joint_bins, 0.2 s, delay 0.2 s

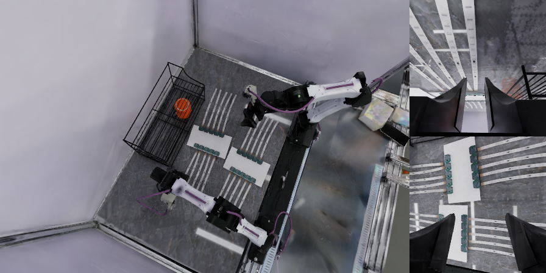R joints 31 69 59 -34 13 32, 296 -150 207, 72 18 -67, 0 -97 -26, 78. L joints -6 137 115 -68 10 -95, 459 193 37, -2 -17 -98, 100 -1 -2, 25. Camera 305 291 1142, 12 -28 -95, -91 -42 1

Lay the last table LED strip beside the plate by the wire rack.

128 128 128 128 128 128 246 128 129 126 130 128 128 83
